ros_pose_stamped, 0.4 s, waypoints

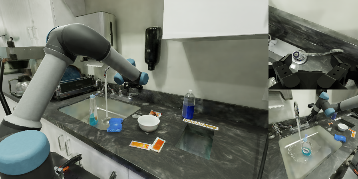R 792 150 84, 46 19 -87, 37 -93 -1, 85. Camera -90 -431 413, 80 53 -28, 55 -84 -1
pose: {position: {x: 0.7917, y: 0.1500, z: 0.0836}, orientation: {x: -0.950, y: -0.182, z: -0.250, w: 0.051}}
gripper: {position: 0.0850}

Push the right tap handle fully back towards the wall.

pose: {position: {x: 0.7923, y: 0.1497, z: 0.0829}, orientation: {x: -0.950, y: -0.181, z: -0.249, w: 0.050}}
